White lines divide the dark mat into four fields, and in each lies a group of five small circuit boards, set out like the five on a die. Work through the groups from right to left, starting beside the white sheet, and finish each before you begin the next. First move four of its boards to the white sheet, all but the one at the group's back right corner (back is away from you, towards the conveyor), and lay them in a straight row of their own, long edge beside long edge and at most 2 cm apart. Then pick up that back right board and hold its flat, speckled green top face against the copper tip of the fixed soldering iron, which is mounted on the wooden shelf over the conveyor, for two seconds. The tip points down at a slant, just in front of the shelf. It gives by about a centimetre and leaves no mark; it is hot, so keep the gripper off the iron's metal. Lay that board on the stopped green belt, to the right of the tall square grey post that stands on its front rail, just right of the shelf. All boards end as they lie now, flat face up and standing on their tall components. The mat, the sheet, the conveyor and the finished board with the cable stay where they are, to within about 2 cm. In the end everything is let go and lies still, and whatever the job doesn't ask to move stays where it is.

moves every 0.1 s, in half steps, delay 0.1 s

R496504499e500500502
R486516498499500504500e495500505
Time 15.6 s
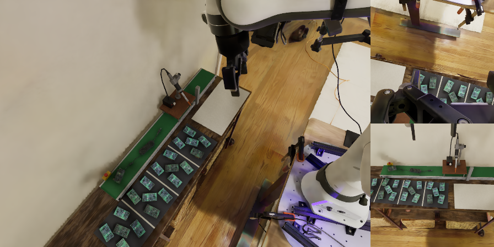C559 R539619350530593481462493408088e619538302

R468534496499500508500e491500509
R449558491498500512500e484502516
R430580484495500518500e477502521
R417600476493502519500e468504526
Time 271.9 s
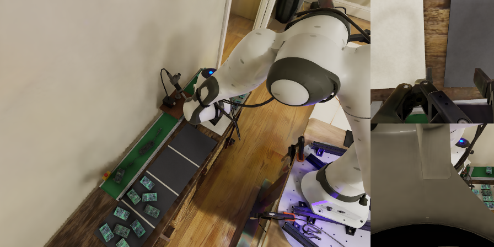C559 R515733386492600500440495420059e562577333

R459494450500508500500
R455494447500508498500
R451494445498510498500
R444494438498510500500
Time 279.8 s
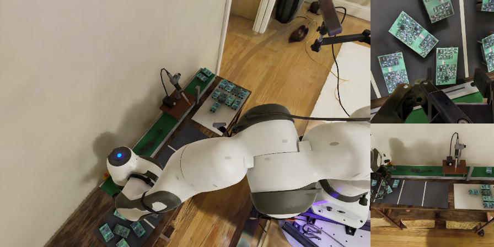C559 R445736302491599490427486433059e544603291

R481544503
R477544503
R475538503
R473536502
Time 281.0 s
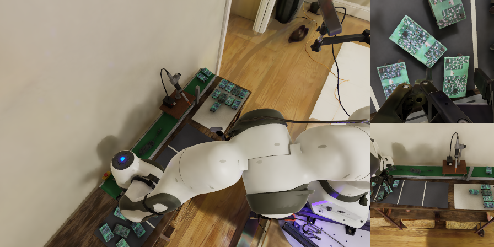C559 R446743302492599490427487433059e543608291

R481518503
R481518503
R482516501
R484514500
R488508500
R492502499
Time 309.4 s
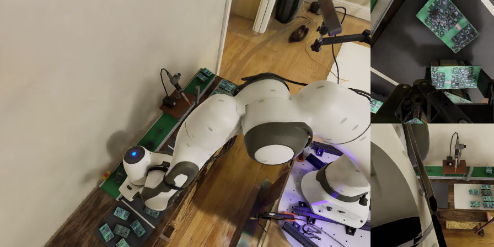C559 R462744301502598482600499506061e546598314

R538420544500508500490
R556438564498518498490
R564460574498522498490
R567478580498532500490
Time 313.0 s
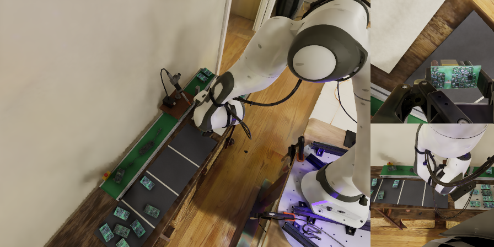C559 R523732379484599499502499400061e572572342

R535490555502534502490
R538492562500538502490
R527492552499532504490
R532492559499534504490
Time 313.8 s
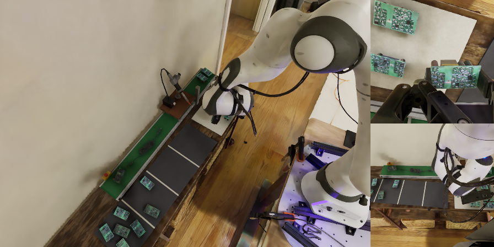C559 R538731395485599505464500407061e577572347

R518498569501532504490
R522506574501526504490
R524516576499520504490
R529524583497518504490
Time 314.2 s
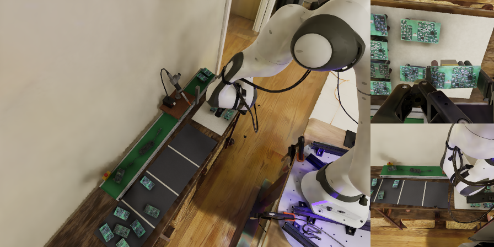C559 R546729405487599510448501415061e579572349

R517528567497512504490
R506548555497506504490
R496562540
R491570533
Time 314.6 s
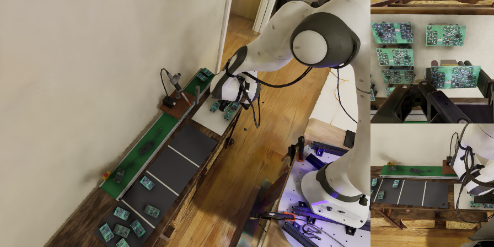C559 R551731412487599510442501419061e581574352

R484558526
R482554524499494504490
R479548523501494504490
R479540521503492505490
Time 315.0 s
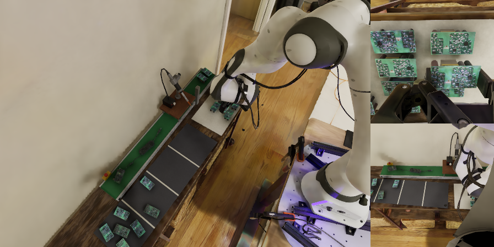C559 R552737413488599509441500420061e580579355

R479538519503492505490
R481538518503492505490
R483534518501494504490
R483532518501494504490
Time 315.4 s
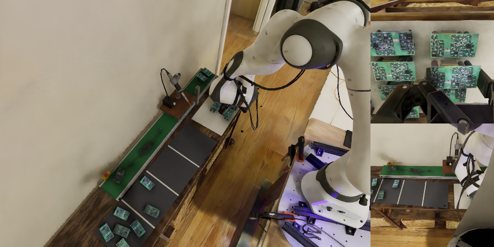C559 R552740413488599509441500419061e580581357

R483532518501494504490
R484530516503494505490
R484530512503494505490
R484528512503494505490
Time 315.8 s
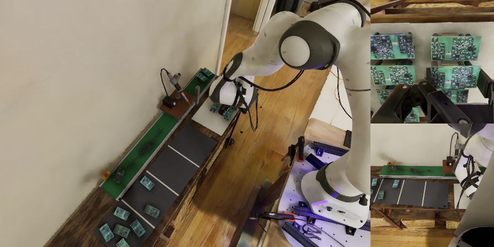C559 R552742413488599509441500419061e580583358

R484524514501494504490
R484520516501494504490
R484518516501494504490
R484518516501494504490
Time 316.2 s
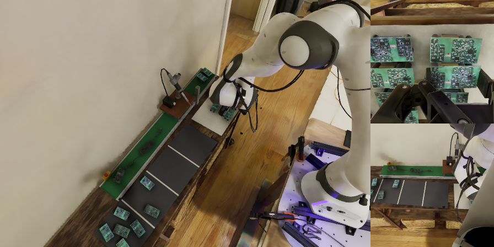C559 R552743413488599509441500419061e580584359

R484518516501494504490
R486516514501494504490
R490514511
R495508507
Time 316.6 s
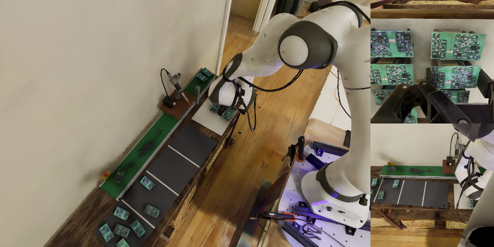C559 R551744414486599509443499418061e581585360

R498504502
hold
R498494498
R500494498
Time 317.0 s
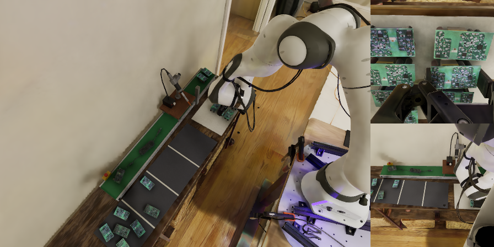C559 R550746415485598509443499418061e581587362

R502494498
R502494498
R502494498
R502494498
R502494498
R502494498
R502494498
R503494496
R503496496
R503498494
R505500495
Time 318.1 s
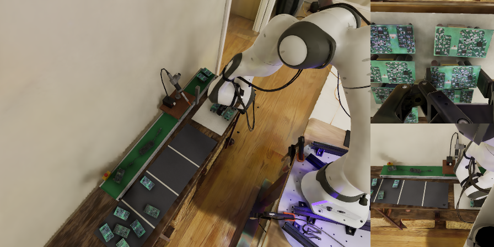C559 R550745416485598510443500418061e581587362

R505500493
R503500494
R503498496
hold
hold
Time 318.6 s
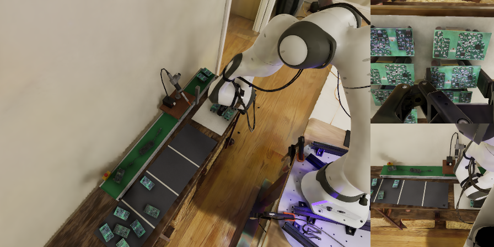C559 R550745415485598509443499418061e581586361

hold
hold
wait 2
R500502500500502500515
R500502500500502500515
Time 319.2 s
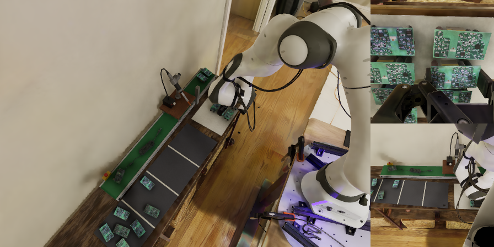C559 R550745415486598510444500417061e581586361

R498502500500502500515
R498502500500502500509
hold
hold
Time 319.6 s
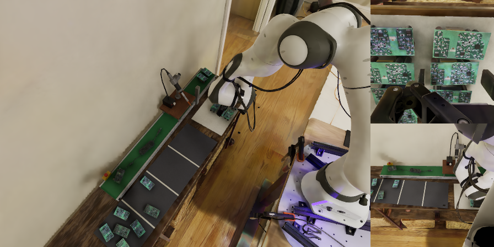C559 R550745415486598510443500418076e581586361

hold
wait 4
R503482496
R505460493
R491438475500498500500
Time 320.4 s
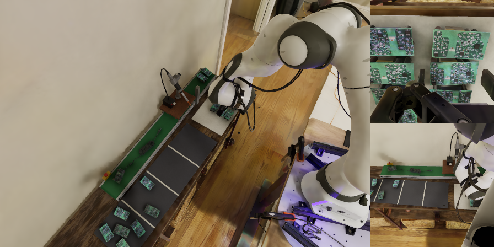C559 R550745415486598510443500418076e581585360

R476418456498496500500
R459428432496486499500
R449444416496480499500
R448464410496474497500
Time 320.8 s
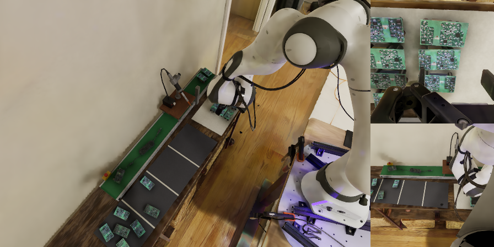C559 R546736410485598509446500416076e580579355

R467482431496480497500
R467492435496478497500
R465494436498472500500
R457494429498468500500
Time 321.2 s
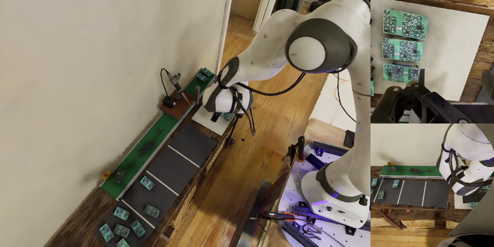C559 R539733399486599506456499410076e576574349

R465494445498474500500
R462490440500472502512
R459490436500468502512
R452490427500462502511
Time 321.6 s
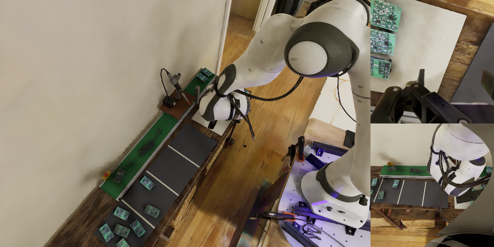C559 R533734389486599503467498406082e574574346

R463490444502470502500
R460490442502468502500
R458490440502466502500
R451490430502462502500
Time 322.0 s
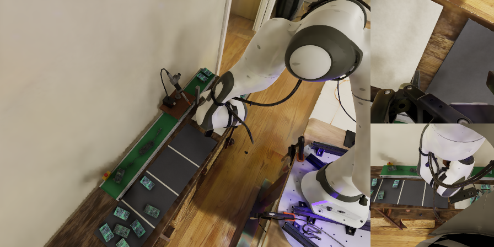C559 R527734379486599500481497402087e572573343

R461490446502470502500
R460490442501470504500
R456490437501466504500
R451490430501462504500
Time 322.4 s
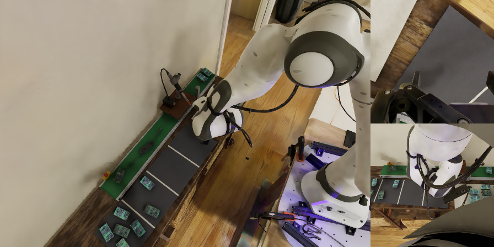C559 R520734369486599497495497400087e569573339

R461490448503470505500
R459490444501470504500
R456490439501468504500
R449490430501464504500
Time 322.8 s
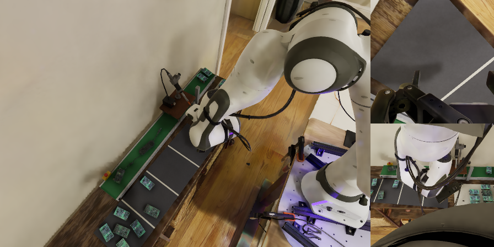C559 R514734360485599495510496401087e567573336

R459490446501470504500
R456492441501470504500
R452492439499466506500
R443492431499462506500
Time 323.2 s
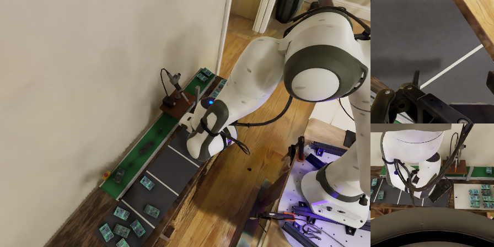C559 R509734350486599493523497403087e564573331

R453492449499470506500
R447494446499470506500
R442494441499468506500
R433496432497464506500
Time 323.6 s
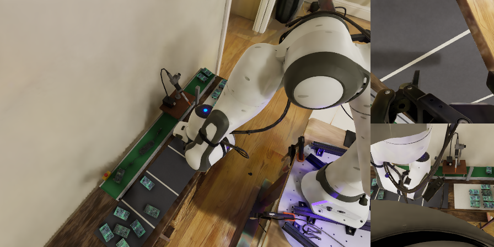C559 R503733340485599492537498407087e562573328

R443498447497470504500
R441500443497470504500
R438502441497466504500
R433506434497464506500
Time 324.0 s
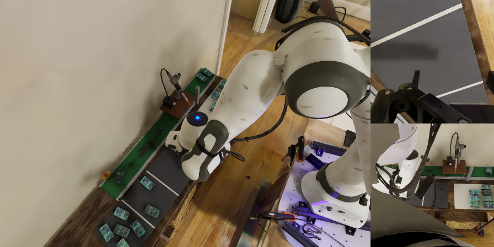C559 R497732330486598489550497413087e560573323

R444508454497472506500
R441512449497470506500
R437514443497466506500
R429516431497464506500
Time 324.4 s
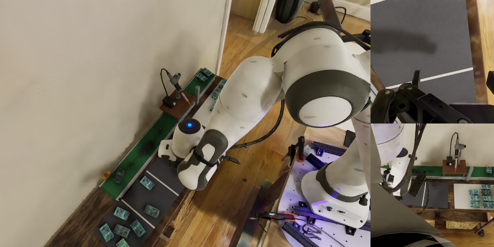C559 R491731321487598487562498422087e559574320

R437514445497472506500
R436516440495470505500
R434516438495466505500
R427514431495464505500
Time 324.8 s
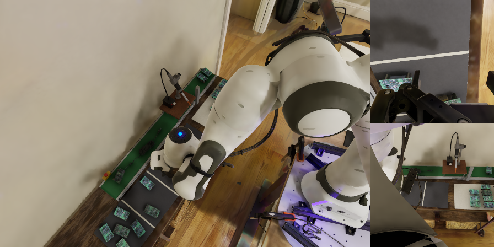C559 R485731312488598484573498431087e557575316

R437514447495472505500
R434516440495472507500
R432518436493470507500
R431518432493468507500
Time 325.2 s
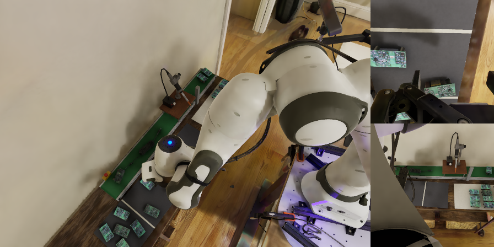C559 R479731302489598482581498442087e554578313

R437518443493474505500
R440522451493480505500
R445524458495484505500
R449524462495488505500
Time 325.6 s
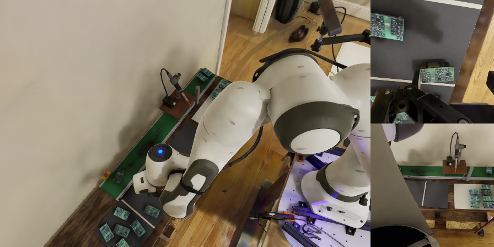C559 R473732294490597479587498451087e552581311

R452522467495490505500
R458520472495490503500
R464516481495492503500
R465518487495494503500
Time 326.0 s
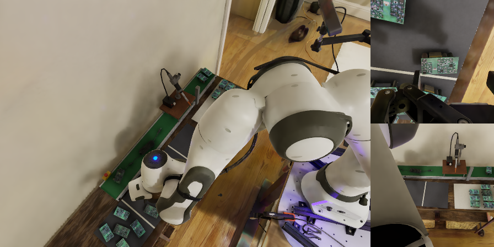C559 R470734289490597478589499455087e550584309

R469522490495496503500
R469524490495496503500
R470528486495496503500
R470526486495496503500
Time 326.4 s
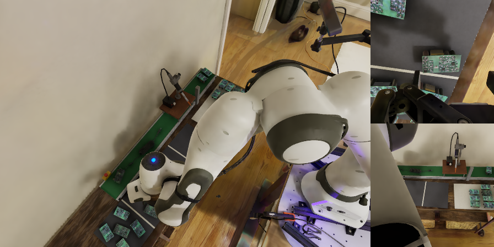C559 R469735288490597478589499455087e549586309

R469522488497496504500
R471516492497496504500
R472512496
R476510499
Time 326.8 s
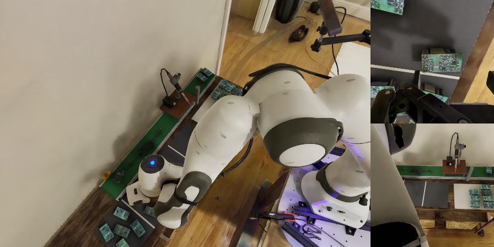C559 R468737286490597478590499456087e548588308

R476510501
R478510501
R480510499
R486510500
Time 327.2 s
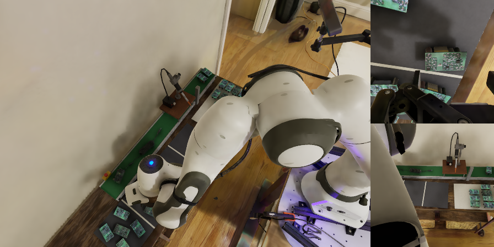C559 R466737286490597477590499456087e548588308

R492506499
hold
hold
R502494498
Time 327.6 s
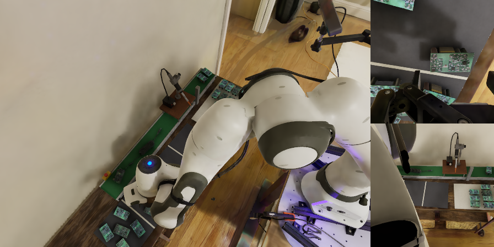C559 R465739287489597477590500457087e547591308

R504494499
R504494499
R504494499
R504496501
R504496501
R504496501
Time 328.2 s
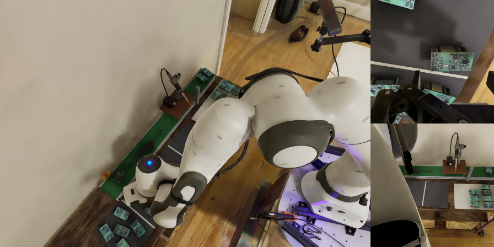C559 R464738286489597476590500457087e547591309

R504496499
R504496499
R504496499
R504496501
R506496501
R506496501
R506498501
R504498501
hold
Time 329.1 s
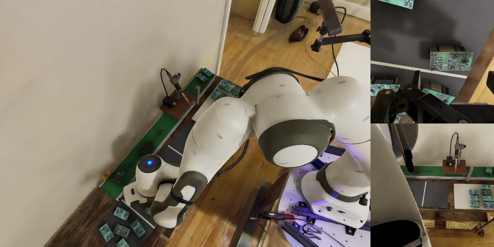C559 R465738286489597476590499457087e547590309

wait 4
R496514501
R492524501
R492526501
R490534503
R490540503
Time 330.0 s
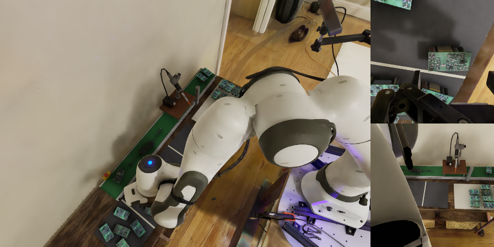C559 R465738286490597476590499457087e547590309

R488542502
R484544502
R480542501
R475538503
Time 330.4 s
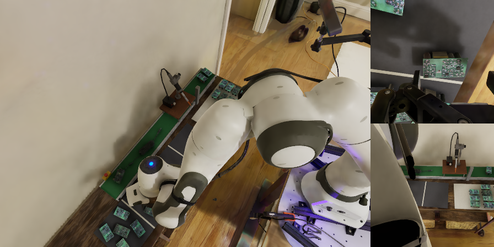C559 R467741286491597476590497457087e547592309

R477534503
R481532503
R481528503
R479526503
